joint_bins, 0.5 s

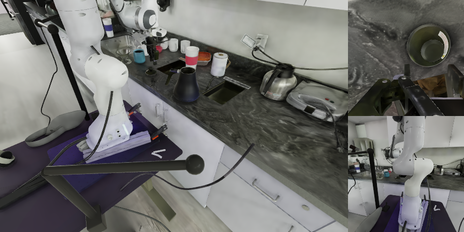R joints 14 -1 16 -139 3 140 39, 419 249 90, 0 4 -100, 23 97 4, 54. Camera -181 -624 549, 50 56 -67, 74 -67 0

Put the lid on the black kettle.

131 132 131 130 125 129 137 159
